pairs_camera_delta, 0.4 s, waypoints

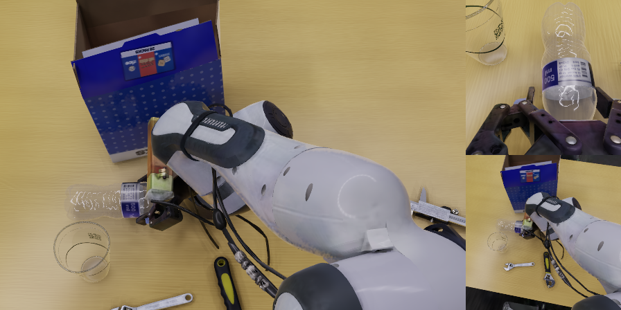R -168 87 1073, -69 40 60, -5 -85 52, 77. Camera 1001, 0 -51 -86

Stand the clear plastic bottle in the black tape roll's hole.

position x=-6 y=-4 z=+3 rotation rx=+0.7 ry=-0.8 rz=+1.0 grip=-55
